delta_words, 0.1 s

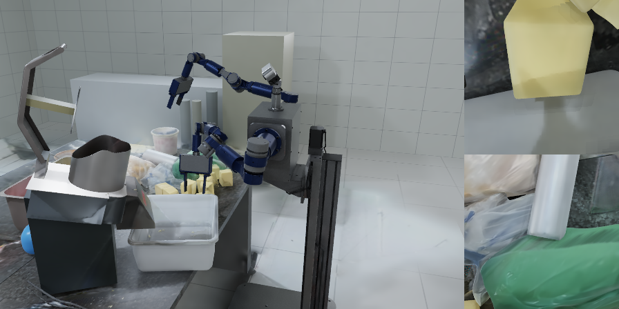R -340 542 2343, -39 90 19, 44 0 90, 86. L -182 844 1809, -5 97 -22, 97 0 -24, 86. Base. Head 13 37. Camera 985, 0 34 94, 100 0 0

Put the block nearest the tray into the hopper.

R tipaway 0 L right 5 down 2 near 1 tipaway 0 open 1 B500500500 E500500
